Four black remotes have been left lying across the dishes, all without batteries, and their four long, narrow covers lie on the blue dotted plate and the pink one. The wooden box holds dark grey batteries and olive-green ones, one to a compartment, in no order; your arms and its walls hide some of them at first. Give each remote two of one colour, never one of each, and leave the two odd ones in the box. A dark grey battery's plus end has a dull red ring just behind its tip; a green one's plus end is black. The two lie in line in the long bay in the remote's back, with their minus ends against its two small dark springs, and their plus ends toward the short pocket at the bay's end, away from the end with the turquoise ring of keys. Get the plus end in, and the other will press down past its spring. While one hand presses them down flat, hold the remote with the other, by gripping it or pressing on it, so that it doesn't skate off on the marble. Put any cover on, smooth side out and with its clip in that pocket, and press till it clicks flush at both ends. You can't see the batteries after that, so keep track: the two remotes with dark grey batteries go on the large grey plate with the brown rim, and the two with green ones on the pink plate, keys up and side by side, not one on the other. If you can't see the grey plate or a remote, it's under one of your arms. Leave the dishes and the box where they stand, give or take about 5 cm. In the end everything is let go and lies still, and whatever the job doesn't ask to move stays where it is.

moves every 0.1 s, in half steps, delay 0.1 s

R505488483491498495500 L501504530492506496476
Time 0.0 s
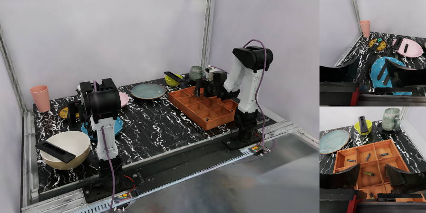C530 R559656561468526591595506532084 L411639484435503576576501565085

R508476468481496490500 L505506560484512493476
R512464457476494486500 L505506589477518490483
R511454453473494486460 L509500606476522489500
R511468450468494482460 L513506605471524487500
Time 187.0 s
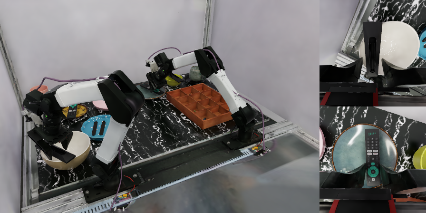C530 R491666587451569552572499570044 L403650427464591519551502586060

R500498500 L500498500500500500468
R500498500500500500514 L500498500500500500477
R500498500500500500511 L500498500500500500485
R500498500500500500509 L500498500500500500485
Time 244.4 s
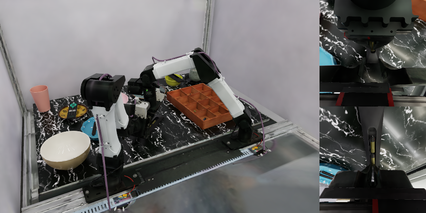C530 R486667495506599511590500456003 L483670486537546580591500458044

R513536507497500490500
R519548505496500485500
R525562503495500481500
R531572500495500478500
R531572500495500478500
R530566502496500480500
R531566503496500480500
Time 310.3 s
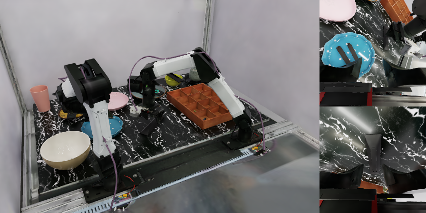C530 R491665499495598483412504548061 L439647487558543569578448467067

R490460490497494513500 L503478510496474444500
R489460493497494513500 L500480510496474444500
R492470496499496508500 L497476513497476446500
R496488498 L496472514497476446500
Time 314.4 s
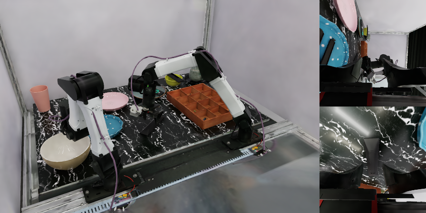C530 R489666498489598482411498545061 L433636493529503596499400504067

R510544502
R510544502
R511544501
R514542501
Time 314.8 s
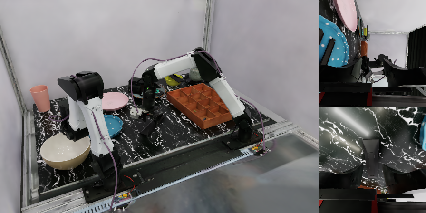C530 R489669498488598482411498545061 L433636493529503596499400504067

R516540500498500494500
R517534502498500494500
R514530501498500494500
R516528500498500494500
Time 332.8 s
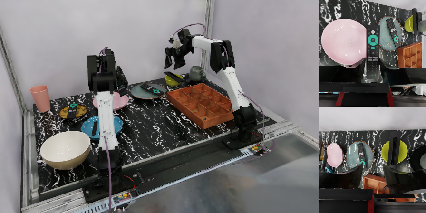C530 R516637605446566551580523555065 L448644547505569572591468525044

R554536570518514468500 L464522506478512536490
R554558560515512467500 L465526508477512539490
R551574546513512469500 L468532498475512539490
R545576543513512471500 L468530502475512536490
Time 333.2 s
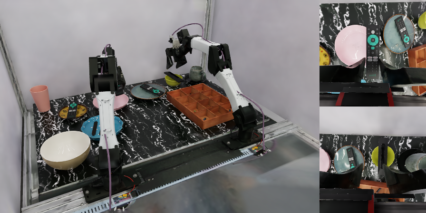C530 R520640612455567559584509553065 L444646551497573568596483523044

R536566535509510480500 L475538497480510529490
R527546524506506485500 L481544487481508521490
R520530522504504492500 L486544483484506515490
R517530515501502492500 L490542485486506511490
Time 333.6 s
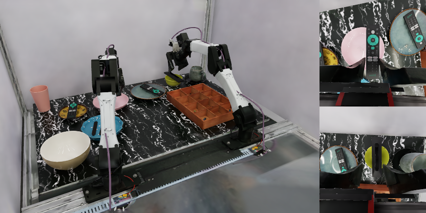C530 R523644615461566564586501551065 L441649552490575565598494521044

R517532512499502493500 L493544488486506509490
R518532509498502494500 L494544489488504507490
R513532507498502494500 L494544489488504507490
R514530504496502495500 L495542491489504506490
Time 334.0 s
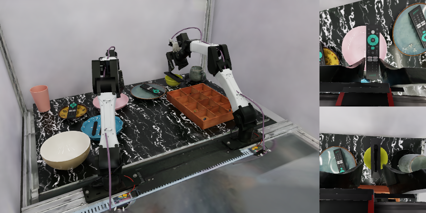C530 R523646616462566564586500551065 L440653552489577563598497521044

R511522501 L495540491491506508490
R507512499 L497534493492504506490
L498530491491504505490
R499496498 L498524491493504503490
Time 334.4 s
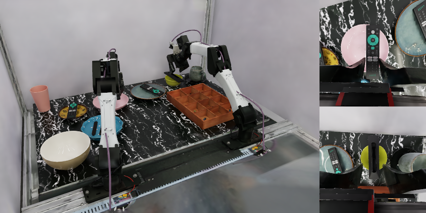C530 R525649616464568564586499551065 L440655552488577562598499520044

R496494498 L498522491493504503490
R497494500 L497518493494504502490
R497494500 L497520493493504503490
R497494500 L497518493494504502490
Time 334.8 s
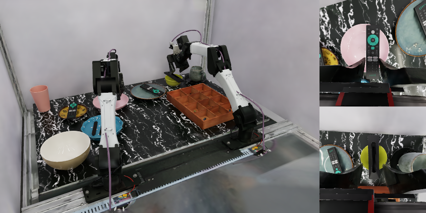C530 R525649616464568564586499551065 L440656552488577562598500520044

R497494500 L499516493494502502490
R499494498 L499508493
R497494500 L498502494
R499494498 L501500494
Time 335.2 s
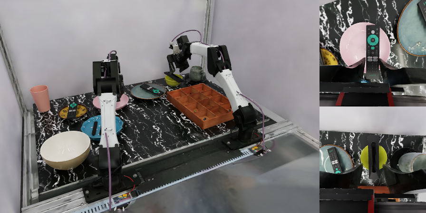C530 R525649616464568564586499551065 L440657552488578561598501518044

R499494498 L501500494
R499494498 L501502494
R499494498 L501500494
R500494500
R500494500
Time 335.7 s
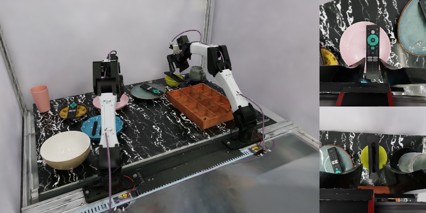C530 R525649616464568564586499551065 L440658551488579560598501519044

R500494500
R499494498
R499496498
R500494500
R501510507 L497502497
R500526513 L498506494
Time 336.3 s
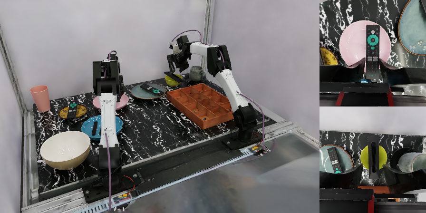C530 R525649616464568564586499551065 L440658551488579559598501519044

R499540511 L494508492
R499548511 L492498499507500499490
R500550510 L490480510513500500490
R502558506 L491474515516500500490
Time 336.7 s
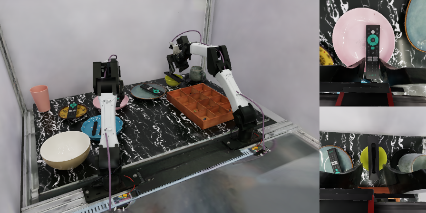C530 R525651617463567564586499551065 L440664548488582556598502518044

R502556506 L495476509513500500490
R502550506 L495476507511500501490
R502548506 L495482507510500500490
R502550506 L497488505508500501490
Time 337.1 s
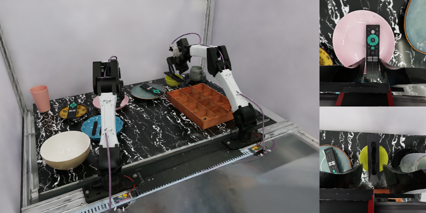C530 R524653617463567565586499551065 L440664548488580559598502519044

R503548503 L495488504507500499490
R504546502 L497494503
R504544502 L496498501
R504542502
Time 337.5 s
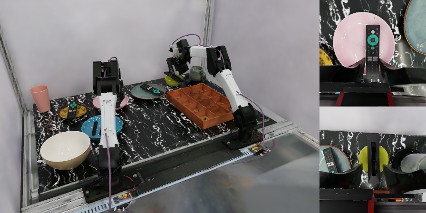C530 R524654617463567565586499551065 L440665549487579560598502519044

R503540500
R503540500
R504536499
R503526500
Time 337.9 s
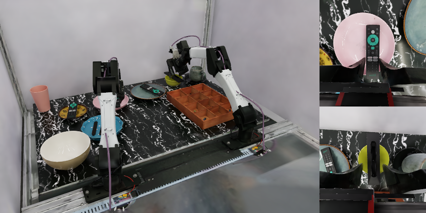C530 R524658617463568564586499551065 L440665549487578561598502519044

R503510500
R500496503
R500490503
R498492501
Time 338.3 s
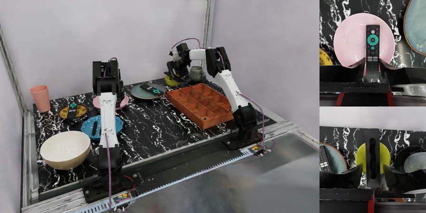C530 R525660617464568564586499550065 L439665549487578561598501519044

R500492500
R500494500
R500494500
R500494500
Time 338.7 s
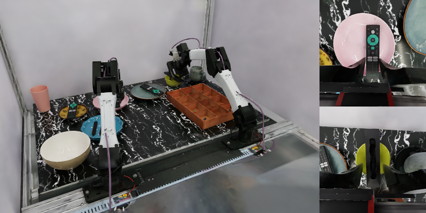C530 R525660617464568564586499550065 L439665549488578561598501519044

R500494500
R500494500
R500494500
R500494500500502500463 L500500497498500501514
R499494498500502500463 L500500497498500501511
R499494498500502500474 L499498498500500500510
R500494500500500500485 L498494504
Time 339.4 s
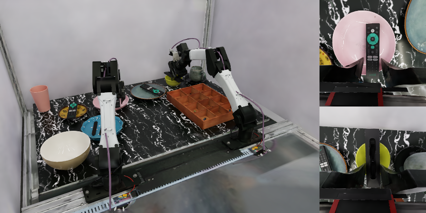C530 R525660617464568564586499550044 L440666548488579560598501519055

R499494498500500500485 L498492507
R499494498500500500485 L498492507
R500494500 L500474497
R500494500 L501458486
R498478501501500502490 L502442477
R497462503505500503490 L504432473
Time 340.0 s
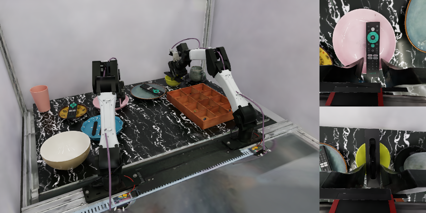C530 R525660617464568564586499550044 L440663546488579560598501519055

R498434504509500505490 L503432472
R496408508516500507490 L505442468
R491394489516490507490 L506468444498512501507
R486382473516480507490 L508488421497524500507
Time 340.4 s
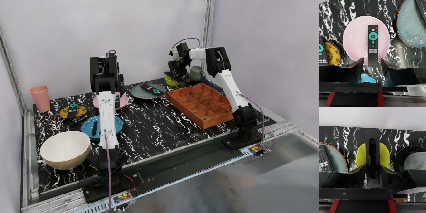C530 R525658617464568564586499550044 L440652542488577563598501518056

R485392466513478507490 L507500422499528498506
R480424447509468505490 L505490437507536499500
R476464429504460502490 L508482447514540499500
R477492431502460499490 L513486456514538499500
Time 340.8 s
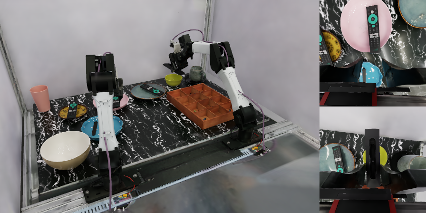C530 R525646611456565562581498559044 L440653526496580560600501505062

R472492430504456502490 L515486449514542499500
R462478431509452505490 L515486449516544497500
R461468436512456506490 L516492453513542497500
R456460433515452509490 L516492446513542497500
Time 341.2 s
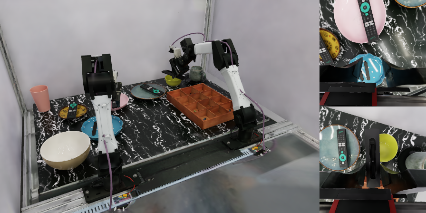C530 R525651600448569550569500572044 L440652514508578562599499489062

R450458429515450509490 L519492444513546497500
R456468433512454508490 L520498445510542497500
R456474427511452507490 L519496438510544497500
R459478420511450507490 L521498431509548495500
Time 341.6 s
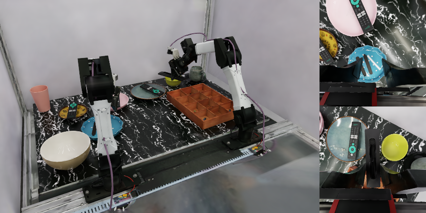C530 R521649590438568540553498585044 L440650504519574564596501470062

R464482427508454507490 L523506433503544495500
R461480421508452507490 L526508425502546493500
R460480416506450508490 L530510419502548493500
R466486417504454505490 L529514422501544492500
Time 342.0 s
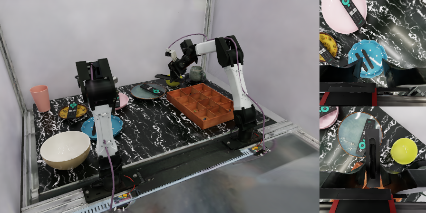C530 R518648582432566531538496592044 L441649495528573563590503456062

R466490404501450504490 L529530425501546492500
R467492396501446504490 L530544432502552490500
R474494408498454504490 L531546446500544490500
R473494401498450504490 L529534463498532488500
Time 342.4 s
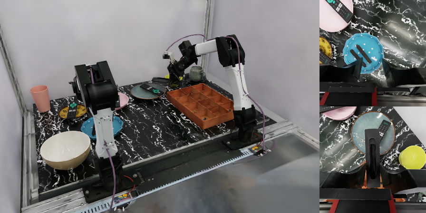C530 R515648572427567517519495598044 L441653484539572558580504441062

R472494396498448504490 L529520484498520488500
R477496408498456504490 L526516491497514487500
R475496396495452504490 L524516491494508487500
R474496392495448504490 L524516491493506485500
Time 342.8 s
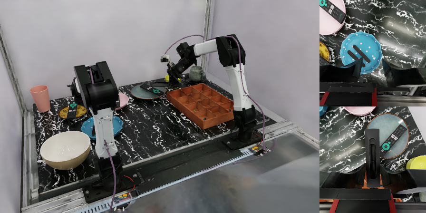C530 R512648562426567504501494600044 L442653483542571557576507435062

R481496407495456504490 L521516491493506485500
R480498396494452502490 L519516492491504486500
R479498388493448503490 L515514493492504491500
R485496402493456503490 L507508497496502495500
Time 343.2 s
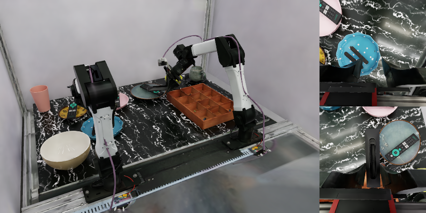C530 R509649551428568488478494597044 L444655482547570553575500434062

R483496393493452503490
R483494390493450503490
R487492405491458505490
R484490397491454505490
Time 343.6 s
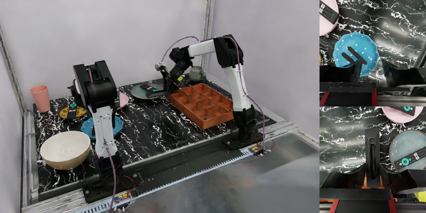C530 R507651540433570474459494591044 L445655482548570553574500433062

R483490393491452505490
R485488409491460505490
R481488400491456505490
R481488397490452503490
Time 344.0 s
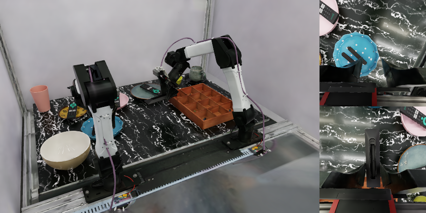C530 R505651530439571464445495583044 L445655482548570553574500433062

R482486414488460504490
R480490405488456504490
R484502397484454500490
R491510412485462497490
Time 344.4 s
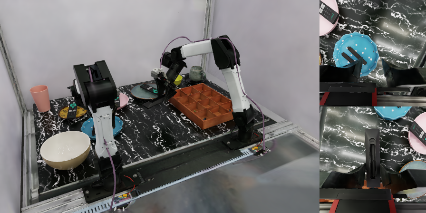C530 R502649521446571455429491570044 L445655482548570553574500433062

R486520403483458495490
R483528400483454495490
R488522419483464495490
R483544431483460495490
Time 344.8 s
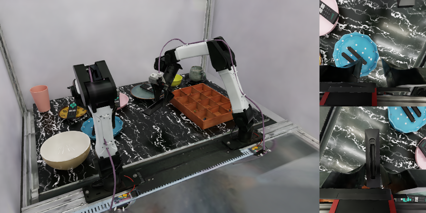C530 R498651511458572444416492554044 L445655482548570553574500433062

R482558450484458493490
R485552463485466494490
R491558466484468493490
R501550466485472491490
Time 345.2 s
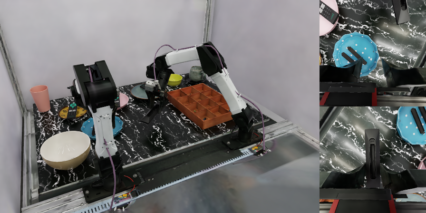C530 R494660508468571437409494540044 L445655482548570553574500433062

R497542474487474493490
R501540476488478492490
R509538472488484489490
R513532471488490489490
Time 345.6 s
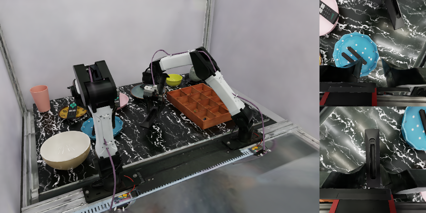C530 R491665509473571434405493531044 L445655482548570553574500433062

R510526474488494489490
R508524475488496489490
R505528475488496489490
R507530474488496489490
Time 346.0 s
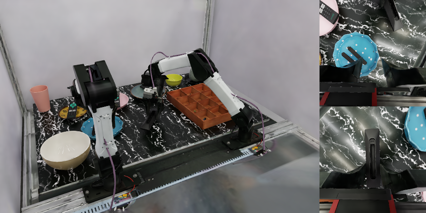C530 R490667509474571434405493530044 L444655482548570553574500433062

R505530475488496489490
R507524477490496490490
R508520478489496493490
R510514477491498492490
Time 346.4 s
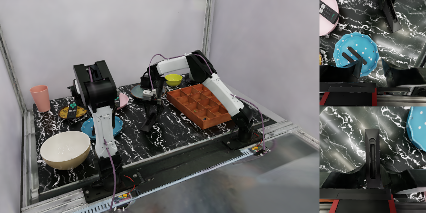C530 R490669509475570433405494529044 L444655482548570553574500433062

R510512477491498492490
R510514477491498492490
R511514476490498490490
R510512477491498492490
R510510481491498492490
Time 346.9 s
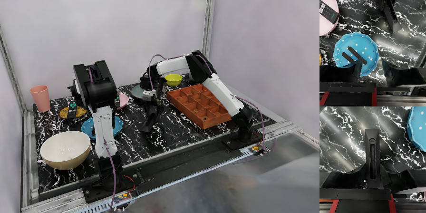C530 R490670508477570433404495528044 L444655482547570553575500433062

R509504485491500495490
R508498491493500498490
R503496495
R500496497
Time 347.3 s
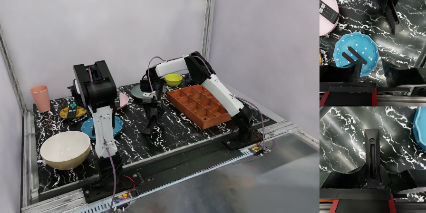C530 R491671506479569431404499527044 L444655482547570553575500433062

R499496498
hold
hold
hold
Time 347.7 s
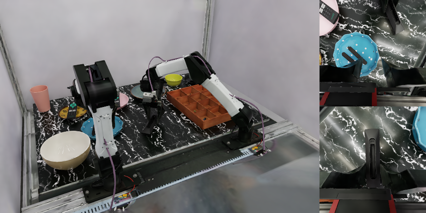C530 R491671506479568430404498528044 L444655482547570553575500433062

hold
hold
R500500503500502500523
R500500503502502499523
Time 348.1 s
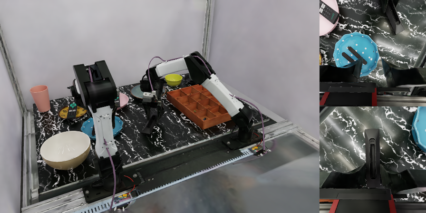C530 R491671505479568430404498528055 L444655482547570553574500433062

R498500501502500499520
R500502503
hold
hold
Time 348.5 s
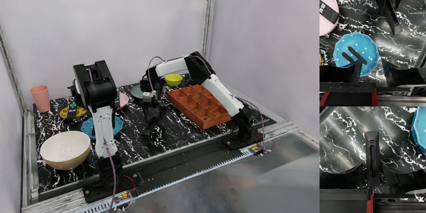C530 R491671505478568430404498528066 L444655482547570553574500433062

hold
R497484505505500503500
R493466508506500508500
R490446510510500512500
R486428511513500516500
R485414510513500516500
R483406511511500514500
R488392510509500511500
R492384506506500508500
